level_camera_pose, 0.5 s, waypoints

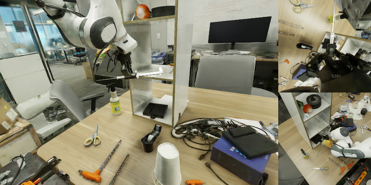R -60 198 669, 15 90 42, 7 -43 90, 30. Camera 563, -3 41 91, 100 7 0
R485550417515590542507457590030

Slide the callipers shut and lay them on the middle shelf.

R495548434517588544530453583000
